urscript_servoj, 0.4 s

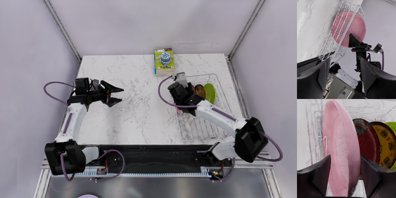R joints 40 80 57 -25 42 15, 323 -160 156, 81 -16 -56, 1 -96 29, 51. L joints 6 68 52 -31 48 -64, 289 184 218, 51 -70 -49, 48 -24 84, 57. Camera -159 11 955, 49 3 -87, 0 -100 -3
servoj([0.7013, 1.4012, 0.9906, -0.4284, 0.7258, 0.2661]) # right
rq_move(101) # right
servoj([0.0999, 1.1946, 0.9070, -0.5451, 0.8434, -1.1226]) # left
rq_move(82) # left

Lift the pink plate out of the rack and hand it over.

servoj([0.6880, 1.4234, 0.9920, -0.4135, 0.7106, 0.2587]) # right
rq_move(224) # right
rq_move(85) # left
